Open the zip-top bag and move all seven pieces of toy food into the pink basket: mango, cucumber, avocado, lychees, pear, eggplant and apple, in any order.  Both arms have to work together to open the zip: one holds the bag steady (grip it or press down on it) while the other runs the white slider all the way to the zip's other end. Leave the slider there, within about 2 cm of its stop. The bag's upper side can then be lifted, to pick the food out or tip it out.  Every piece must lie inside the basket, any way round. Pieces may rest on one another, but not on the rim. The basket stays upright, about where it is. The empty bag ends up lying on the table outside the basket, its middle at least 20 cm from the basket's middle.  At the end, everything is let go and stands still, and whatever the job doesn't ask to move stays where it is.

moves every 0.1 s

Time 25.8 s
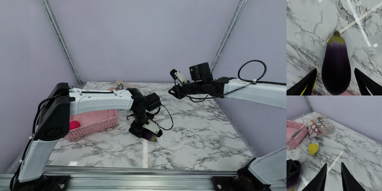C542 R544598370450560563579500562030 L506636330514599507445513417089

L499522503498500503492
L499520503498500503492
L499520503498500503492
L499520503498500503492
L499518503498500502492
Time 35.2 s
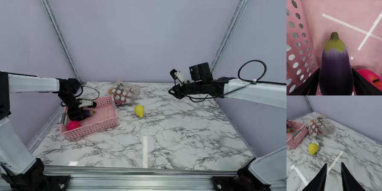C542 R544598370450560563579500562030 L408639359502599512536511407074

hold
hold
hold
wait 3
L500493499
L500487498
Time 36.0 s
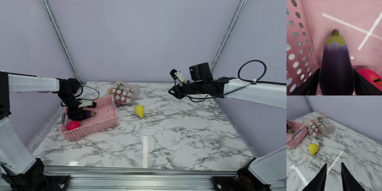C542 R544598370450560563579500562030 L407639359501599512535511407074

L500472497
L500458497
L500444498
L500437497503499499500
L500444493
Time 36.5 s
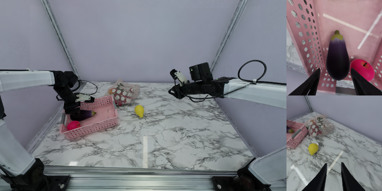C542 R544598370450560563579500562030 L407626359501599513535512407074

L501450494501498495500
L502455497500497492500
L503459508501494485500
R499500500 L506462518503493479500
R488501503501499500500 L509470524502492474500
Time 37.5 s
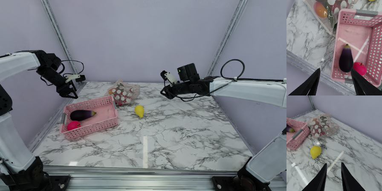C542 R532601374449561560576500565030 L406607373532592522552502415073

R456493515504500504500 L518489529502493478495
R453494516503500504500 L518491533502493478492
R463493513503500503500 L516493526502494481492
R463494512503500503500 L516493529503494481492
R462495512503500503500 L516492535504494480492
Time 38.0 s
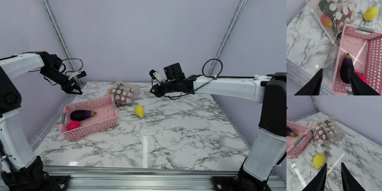C542 R519602378447560560574499567030 L408608380545586523557492418062

R455495515503500504500 L517492544506493479492
R462497510502499503500 L515493538505494482492
R463499509 L515494535505494482492
R463498510501500502500 L515491536505494482492
R456496512501500503500 L515489542506494480492
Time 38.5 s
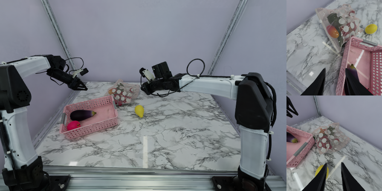C542 R503601385443556561572499569030 L412611393557577529562483423046

R464501506 L513489535506495483492
R465508504498499500500 L514491537505495481492
R466511507498499500500 L515491539506494480492
R461508511 L516490546507494478492
R463515511 L517492550507493477492
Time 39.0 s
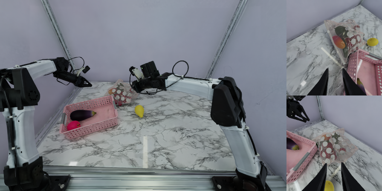C542 R488603390441554560571499571030 L414614406566566536565475428033

R467523509 L518491553507493475492
R475523507498500499500 L518488549507494477492
R478528511 L524489547507496478492
R480531513 L530490545507497480492
R484522510 L527487534507499484492
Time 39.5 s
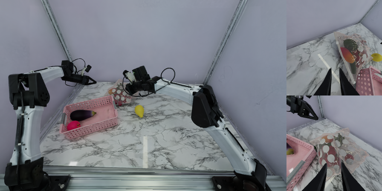C542 R478612396440554559570499572030 L417619422573552546567463435019

R489519505 L534493528506501488492
R493513501 L537494523506502491493
R492503502 L536495522507502492494
R493499501 L535498519506503494495
R496502499 L530498516505502495495
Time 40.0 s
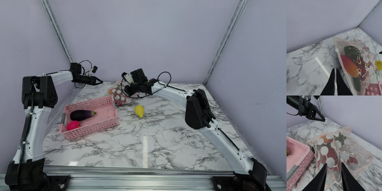C542 R476616398440554559570499572030 L427623428576546546564460435004

R498504497 L524497515505502496495
R498503497 L520494513505501497500
R497503497 L517492513505501498500
R497503497 L514491511505501498500
R497502497 L514492510505501498500
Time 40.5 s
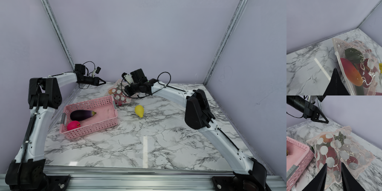C542 R476617398441555559570499571030 L431625431576545547564459435000

R497502497 L514494509504501498506
R498500497 L517495509504501498500
L517496509504502498500
L515494508504502499500
L512491507505501499500
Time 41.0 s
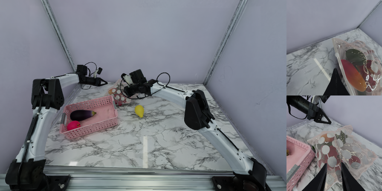C542 R475618397441555559570500571030 L433627432577545546563459434000

L510489506504501499500
L509489505504501498500
L509489504504501498500
L509489504504501498500
L509490503504501498500
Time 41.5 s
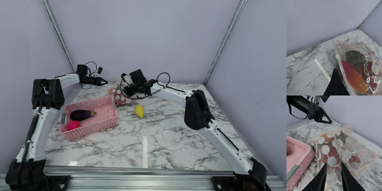C542 R475618397441555559570500571030 L434627433577543548564460434000

L507492502503502499500
L504494501
L501495500
L500497499
hold
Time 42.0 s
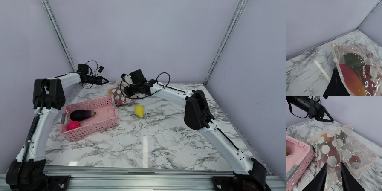C542 R475618397441556559570500571030 L436625434577542548563462432000

R500498500 L500501498
R499497501 L500500498
R499496501
R499495501
R499496501 L500502499
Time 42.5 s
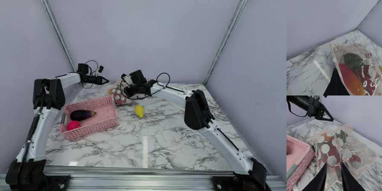C542 R475619397441556558570500571030 L436624433578541547562461432000

R499496500 L499502499
R499496500 L499502500
R499496500 L499502500
R500496501
R500497501 L499502500
R500497500 L499502500
R499497500 L499502500
R499497500 L499502500
R499498501 L501503501
R499500502 L502504502
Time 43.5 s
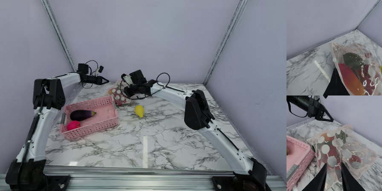C542 R475618397441556559570500571030 L436624433578542547562461432000

R497504504 L506506506
R495510506 L511507509
R494518507 L515507511
R495532506497500497500 L517509511
R498541502495500495500 L515507507
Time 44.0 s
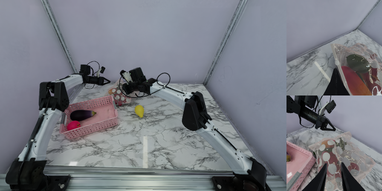C542 R472613399438549561570500571030 L438627436578541547561462430000

R501542499494500494500 L514508507497498500500
R503538497494500494500 L510508506497497500500
R502531498496500495500 L508505507498497501500
R502531498496500496500 L506507505498496501500
R502531498496500496500 L505507505498496501500
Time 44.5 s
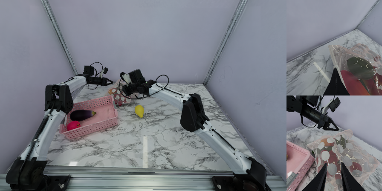C542 R472617400439551561570500571030 L443630438579540546560461430000

R503532498496500496500 L505507504498496501500
R502528498496500496500 L505509504498497501500
R502524498496500496500 L506512504499497501500
R501519498497500497500 L505511504499497501500
R501519498497500497500 L504507504500497501500
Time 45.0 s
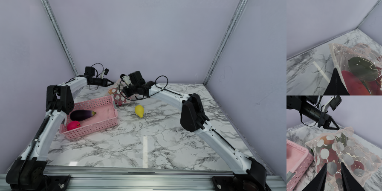C542 R472620399440552560570500571030 L444632438579541545560460431000

R502519499497500497500 L503505504500497501500
R502519499497500497500 L502506503500497501500
R502517499497500497500 L502506503499497501500
R501511498 L502507503499497501500
R501511498 L502505503499497501500
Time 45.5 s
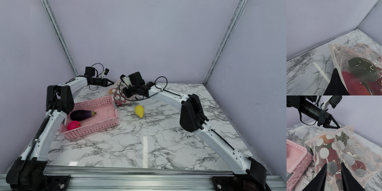C542 R472621400440553560570500571030 L444632438579540546560461431000

R502512498498500498500 L502505503499497501500
R502511498 L502505502499497501500
R502511498 L501505501
R502511498 L501505499
R502511498 L501504497497499501500
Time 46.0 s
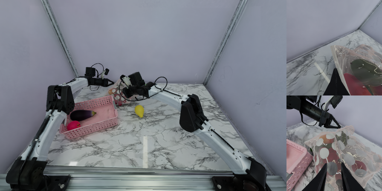C542 R472622400440553560570500571030 L444633440578540549562462431000

R502510498 L501503496496500501500
R502509498 L501502496496500501500
R503508498 L501501496497500501500
R503508498 L501500497
R503508498 L502500497
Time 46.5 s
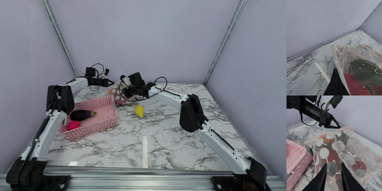C542 R472622400440553560570500571030 L444633440577541549563462432000

R502508498 L502500497
R502508497498500498500 L502500498
R502508497498500498500 L502500498
R502508498498500498500 L502499499
R503508498498500498500 L502499499
R503508498498500498500 L502499499
R502508498498500498500 L502498499
R502508497498500498500 L501497499
R502508497498500498500 L500495499
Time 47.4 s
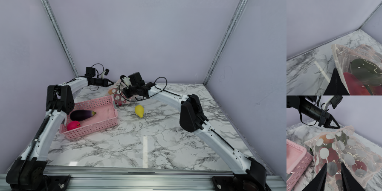C542 R472622400440553560570500571030 L443633439577542549564461433000

R503508498498500498500 L499493499
R503508498498500498500 L499492498
R503508498498500498500 L500490498
R502508497498500498500 L502491497
R502509497498500498500 L504492496
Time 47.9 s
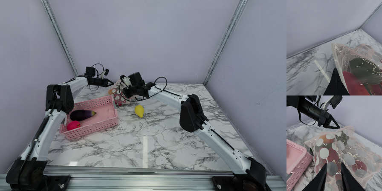C542 R472622400440553560570500571030 L443633438576544548564460435000

R502508497498500498500 L505494497
R503509498498500498500 L506496499503502499500
R503508498498500498500 L507497500503503498500
R503508498498500498500 L508498500503503498500
R503508498498500498500 L508498500503503498500
R503508498498500498500 L508497500503503498500
R502508497498500498500 L508497500503503498500
R502508497498500498500 L508497500503503498500
R502508497498500498500 L507497500503502498500
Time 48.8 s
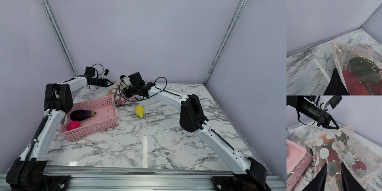C542 R472622400440553560570500571030 L443633438576545548565460435000

R503509498498500498500 L507497500503502498500
R503509498498500498500 L506498500503502498500
R503508498498500498500 L505499498
R502508497498500498500 L505499497
R502508497498500498500 L504499497
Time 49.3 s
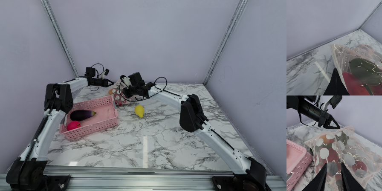C542 R472622400440553560570500571030 L444633439577541549564463432000

R502508497498500498500 L503500497
R503508498498500498500 L503500496
R503508498498500498500 L503500496
R503508498498500498500 L503503496496501500490
R502508497498500498500 L504505495495501500500
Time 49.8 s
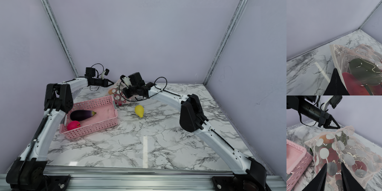C542 R472622400440553560570500571030 L444633439577541549563463432000

R502509497498500498500 L505512492493501500500
R503508497498500498500 L505519489491501501500
R503509498498500498500 L502524484489503502500
R503508498498500498500 L500527477488505504500
R503508497497500498500 L496527469488508506500
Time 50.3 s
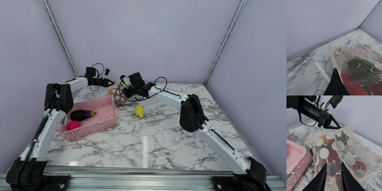C542 R472622400440552560570500571030 L445632438577541548562464431000

R502508497497500497500 L493528461486511507500
R502508497497500497500 L490529456485513508500
R502508497498500498500 L489528453485514509500
R503508498 L487528451485515511500
R503508498 L486527450486516513500
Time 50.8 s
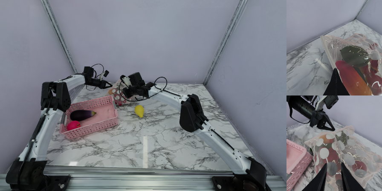C542 R472622400440553560570500571030 L442633429579550536556468423000

R502508498 L485526449485515514500
R502508497498500498500 L484526449484514514500
R502508497498500498500 L481527451481509514500
R502508498498500498500 L482526448476506512500
R503509497497500497500 L482525448472501512500
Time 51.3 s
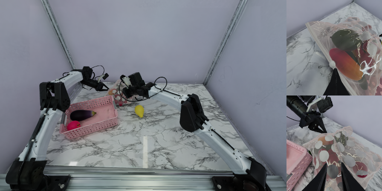C542 R472622400440552560571500571030 L438635419575562523550470419000

R503509497497500497500 L482521449470498513500
R502509497497500497500 L481520448469497515500
R502509497497500498500 L481519448470497515500
R502509497497499498500 L480519448473499514500
R501509497498499498500 L479519450477500514500
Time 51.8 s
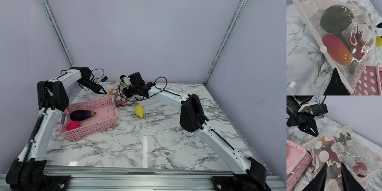C542 R472622400440553560571499571030 L435636408569572511554459427000

R501509497498499498500 L479518453481502513500
R501509497498499498500 L478518455484503512500
R501509497498499498500 L479517461486503511500
R501509497497499498500 L479516464488503510500
R501510496497499498500 L480513473490502509500
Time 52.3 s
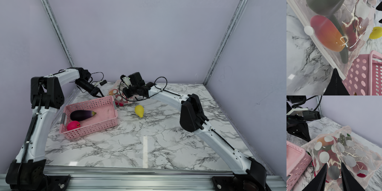C542 R472622400441553561571499570030 L432637398564577502555456429000

R501509496497499498500 L480510479492501508500
R500509496497499498500 L478505487495500507500
R500509496497499498500 L477499492496499507500
R501509497498499498500 L475494495498499506500
R501509497498499498500 L473488498499498506500
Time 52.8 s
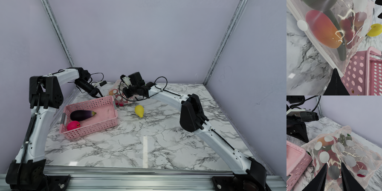C542 R472621400441553561571499570030 L432637396564577500554456428000

R501509497 L473487501500497505500
R501510497498499498500 L473486505502497505500
R501510497497499498500 L475488508504497505500
R501510497497499498500 L475491508504497505500
R501510497498499498500 L475493508503497505500
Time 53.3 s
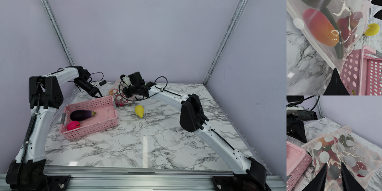C542 R472621400440553561571499570030 L432635394563577498553454429000

R501511497497499498500 L475493508503497505500
R501511497497499498500 L475493508503497505500
R501511497497499498500 L475495507503497505500
R501511497498499498500 L476498506502497504500
R501511497497499498500 L481500504501498503500
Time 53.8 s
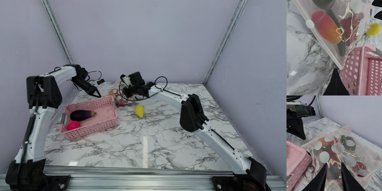C542 R472621400440553561571499570030 L427633396561579501556457429000

R501511497497499498500 L490500502
R501511497497499498500
R501511497497499498500 L504504498
R501511497497499498500 L505504498
R501511497497499498500 L504504498
R501511497498499498500 L503504499
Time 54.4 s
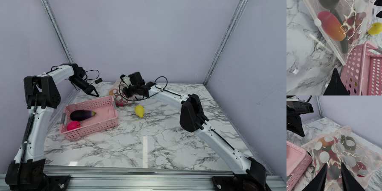C542 R472621400440553561571499570030 L424632397560580502557459429000

R501511497497499498500 L503504499
R501511497497499498500 L503503499
R501511497497499498500 L502501499
R501511497497499498500
R501511497498499498500
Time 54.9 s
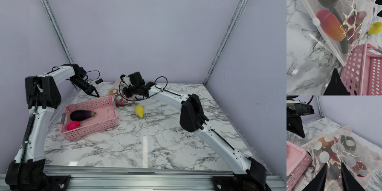C542 R472621400440553561571499570030 L425633396560580501557459429000

R501511497497499498500
R500511497497499498500
R500511497498499498500
R500511497498499498500
R501511497498499498500 L500498502
R501512497498499498500 L501498502
R501512497498499498500 L501498502
R501512497498499498500 L502498506503498499500
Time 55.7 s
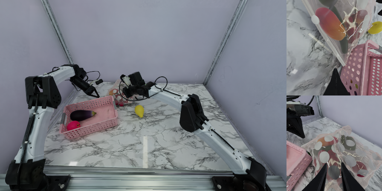C542 R472621400440553561571499570030 L425634396560580501557458429000

R501511497498499498500 L503499510504497497500
R501511497498499498500 L505499519507494494500
R501511497498499498500 L508494527511491490500
R501511497498499498500 L512493538515488487500
R501511497498499498500 L515488546519486484500
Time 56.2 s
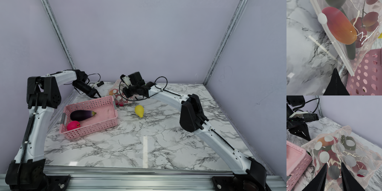C542 R472621400440553561571499570030 L427641399564577506558456432000

R501511497498499498500 L517477555523485484500
R501511497498499498500 L519468561526485483500
R501511497498499498500 L521464563526486484500
R501511497498499498500 L523465562524487485500
R501511497498499498500 L525466559522489486500
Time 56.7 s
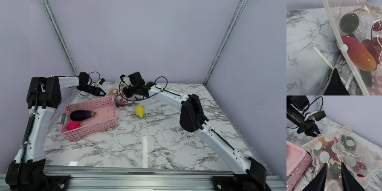C542 R472621400440553561571499570030 L433642417572562533564460435000

R501511497498499498500 L525471555519490487500
R501511497498499498500 L523479545514492489500
R501511497498499498500 L520485537511494491500
R501511497497499498500 L521483530509498493500
R501511497497499498500 L520478526508500494500
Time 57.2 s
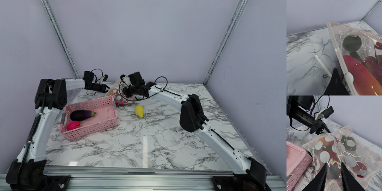C542 R472621400440553561571499570030 L440640428574551544566461436000

R501511497497499498500 L519477524508503495500
R501511497497499498500 L522479520507505495500
R501511497498499498500 L526483515505507493500
R501511497498499498500 L530486511504507492500
R501511497498499498500 L531488508504506490500
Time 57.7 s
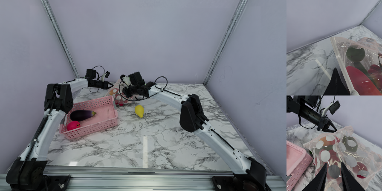C542 R472621400440553561571499571030 L444638437576545547563463432000

R501511497498499498500 L531489505503506488500
R501511497498499498500 L527487503503505489500
R501511497498499498500 L524483503505506490500
R501511497498499498500 L512478500505506493500
R501511497498499498500 L502474497506507494500
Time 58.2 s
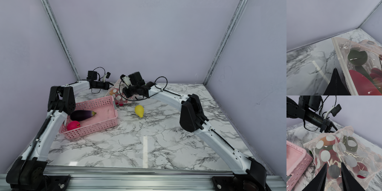C542 R472621400440553560571499571030 L446640438578541547562458433000

R501511497498499498500 L494470490505509496500
R501511497498500498500 L488467484504511497500
R501511497498500498500 L489466482504511498500
R501511497498500498500 L488462482504510499500
R502511498498500498500 L489457485506508500500
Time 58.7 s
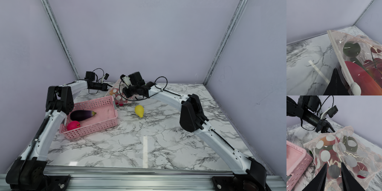C542 R472621400440553560571499571030 L443640433584540537554455429000

R502511498498500498500 L488455488507506501500
R502511498498500498500 L489456490507505501500
R502511498498500498500 L492458491507505500500
R502511498498500498500 L495461493506504499500
R502511498498500498500 L496463493506504499500
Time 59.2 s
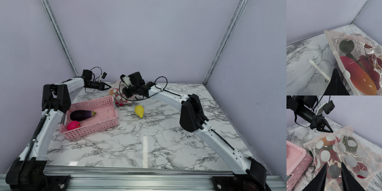C542 R472621400440553560571499571030 L440637429584542535552457426000

R502511498498500498500 L495463493505504499500
R502511498498500498500 L495463492505504499500
R502511498498500498500 L495464493505504499500
R502511498498500498500 L496462497506503499500
R502511498498500498500 L497461499507502499500
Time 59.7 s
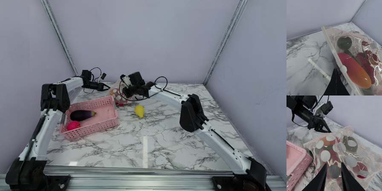C542 R472621400440553560571499571030 L439637427585543531550455426000

R502511498498500498500 L498461502508502499500
R502511498498500498500 L498460503508501499500
R502511498498500498500 L498459503508501498500
R502511498498500498500 L499461503508501498500
R502511498498500498500 L501467503507501498500
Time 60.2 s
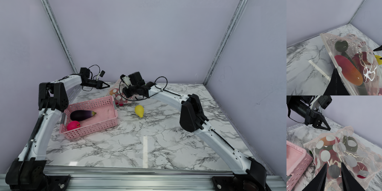C542 R472621400440553560571499571030 L438629427586540532549458423000

R502511498498500498500 L500483502504501499500
R502511498498500498500 L499502502
R502511498498500498500 L499516502
R502511498498500498500 L498521500496499501500
R502511498498500498500 L498522500496499501500
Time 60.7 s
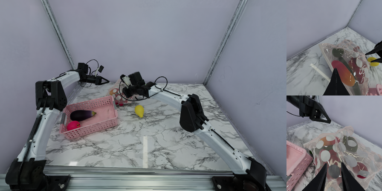C542 R472621400440553560571499571030 L439621428587537534547462420000

R502511498498500498500 L499521500496499501500
R502511498498500498500 L499521500496499501500
R502511498498500498500 L499519500496499501500
R502511498498500498500 L499512500
R502511498498500498500 L499504500
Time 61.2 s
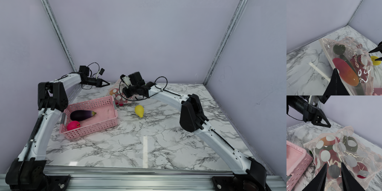C542 R472621400440553560571499571030 L439627427587539532547459422000

R502511498498500498500
R502511498498500498500 L499497501
R502511498498500498500 L499497501
R502511498498500498500 L499497500
R502511498498500498500 L499496500
